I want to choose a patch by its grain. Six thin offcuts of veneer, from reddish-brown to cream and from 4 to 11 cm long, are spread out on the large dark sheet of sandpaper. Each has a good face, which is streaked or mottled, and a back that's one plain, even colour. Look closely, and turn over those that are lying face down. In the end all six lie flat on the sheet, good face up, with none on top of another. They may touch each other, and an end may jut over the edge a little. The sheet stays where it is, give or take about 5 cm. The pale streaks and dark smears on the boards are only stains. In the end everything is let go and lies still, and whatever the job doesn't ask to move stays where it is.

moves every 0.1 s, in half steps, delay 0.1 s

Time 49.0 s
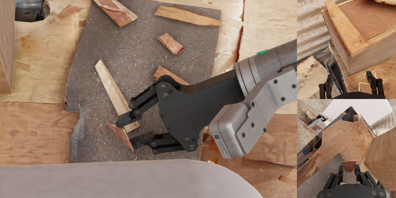C559 R492694356410540483459433562024e587615321 L386666373529559576594499465072e382662254

R505498490343564492500e542548477
R502500476377546515500e538574473
R500506472418530536500e530596474
R513526485470514524500e517572481
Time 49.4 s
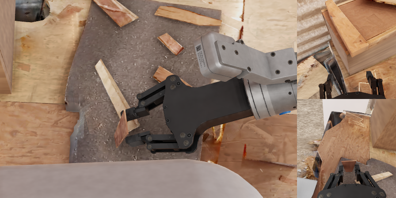C559 R492695357405528488484489598024e591622319 L386666373529559576594499465072e382662254

R520530495492504505500
R518514503
R520510503
R512508501500502500520
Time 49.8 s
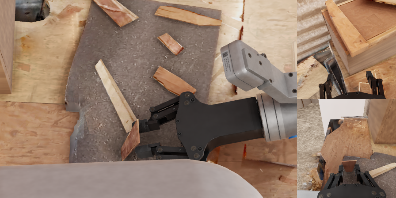C559 R495698356403521490489496599024e594630317 L386666373529559576594499465072e382662254

R504504502500502500520
R502504498500500500514
R502504496
R502504496
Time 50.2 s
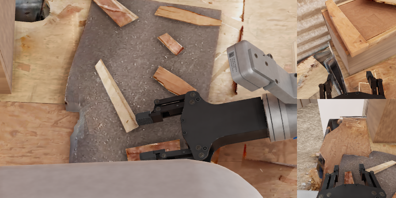C559 R496698357403520491490496599044e594630316 L386666373529559576594499465072e382662254

R500504498
R500504498
R518490501
R536478503
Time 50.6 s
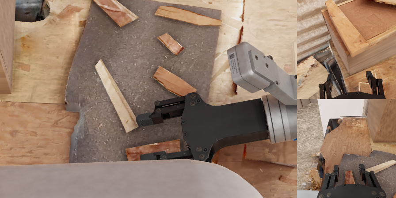C559 R497699356403520490489496599044e594630316 L386666373529559576594499465072e382662254

R527482508
R508492503
hold
hold
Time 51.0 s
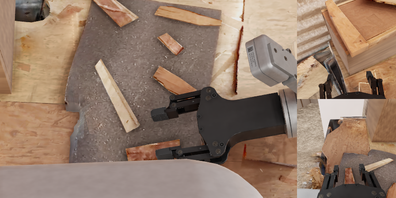C559 R501696357403520491490496599044e597628314 L386666373529559576594499465072e382662254

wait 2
R508488503502512494500
R519478507503526488500
R529468508505530486516
R533466506507530487516e565468435
